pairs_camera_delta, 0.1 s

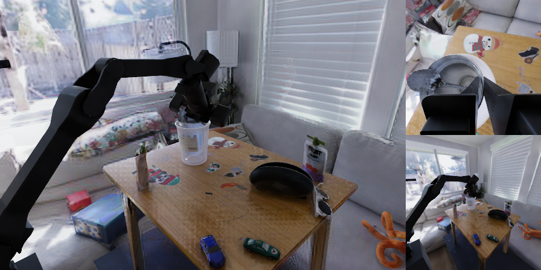R 2 -42 806, 19 50 85, 87 31 -38, 4. Camera 404, -3 -93 -37

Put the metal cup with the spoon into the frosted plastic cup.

position x=+1 y=+6 z=+4 rotation rx=-0.6 ry=-0.1 rz=+0.4 grip=+7
